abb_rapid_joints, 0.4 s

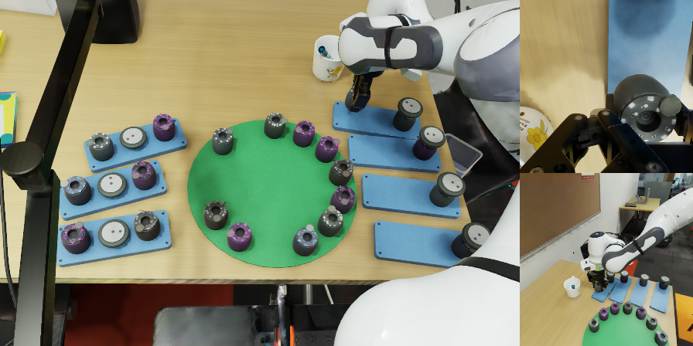R joints -35 79 36 -66 -50 132 -70, 717 -138 61, 2 -1 -100, -98 19 -2, 53. Camera -12 202 877, 53 -10 -84, -5 -100 9
MoveAbsJ [-35.0,78.5,35.9,-66.2,-49.7,131.8,-70.3], vmax, fine, tool0;
g_MoveTo 52.5;

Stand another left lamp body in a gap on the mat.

MoveAbsJ [-37.4,72.6,37.5,-72.5,-48.3,129.2,-68.8], vmax, fine, tool0;
g_MoveTo 13.1;
